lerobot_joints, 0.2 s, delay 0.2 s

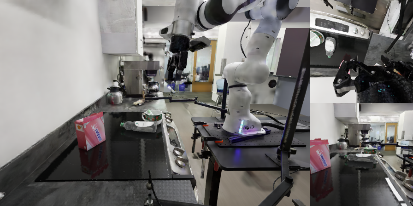R joints 12 -27 12 -142 11 127 5, 409 210 360, 16 14 -98, -21 97 11, 89. Camera 490 814 433, -1 -96 -27, -100 1 0
{"j1.pos": 12.0, "j2.pos": -26.8, "j3.pos": 12.5, "j4.pos": -141.6, "j5.pos": 11.3, "j6.pos": 127.5, "j7.pos": 5.5, "grip.pos": 100}

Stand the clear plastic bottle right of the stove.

{"j1.pos": 8.8, "j2.pos": -20.6, "j3.pos": 10.1, "j4.pos": -139.1, "j5.pos": 9.2, "j6.pos": 128.0, "j7.pos": 3.8, "grip.pos": 100}
